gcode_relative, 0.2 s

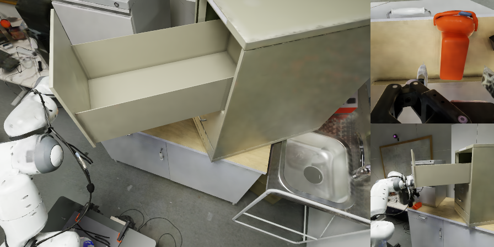R 691 314 150, 21 -4 -98, 1 100 -4, 81. Camera 149 -455 1115, 52 21 -83, 40 -92 2

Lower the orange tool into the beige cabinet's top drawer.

G91 G1 X-0.3 Y0.4 Z0.2 A0.0 B-0.4 C0.4 S80.8
